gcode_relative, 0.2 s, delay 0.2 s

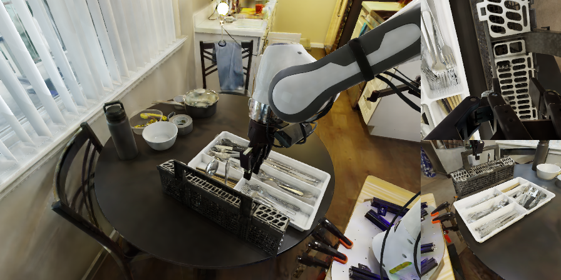R 420 146 236, -3 25 -97, 6 97 25, 38. Camera 221 557 731, 50 -58 -64, -77 -64 -1

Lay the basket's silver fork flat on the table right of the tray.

G91 G1 X-0.5 Y0.1 Z-4.8 A0.1 B-1.8 C1.1 S37.9
